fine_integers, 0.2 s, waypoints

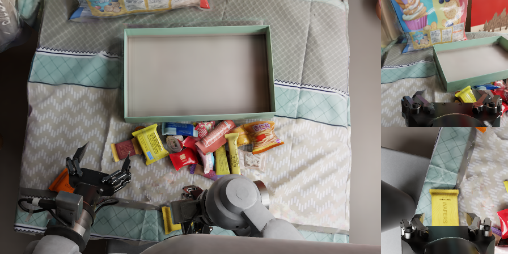R 161 21 27, -6 27 -96, 97 25 1, 76. L 285 194 143, 78 -14 -60, -17 -99 1, 88. Camera 117 9 1176, 21 1 -98, 7 -100 0
16122,2094,2694,-17781,-23029,-2612,7612,28540,19353,14262,27322,-2272,13541,8780

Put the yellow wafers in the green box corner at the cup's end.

16013,2204,2084,-17773,-23002,-2582,7539,28540,19353,14262,27322,-2272,13541,8780
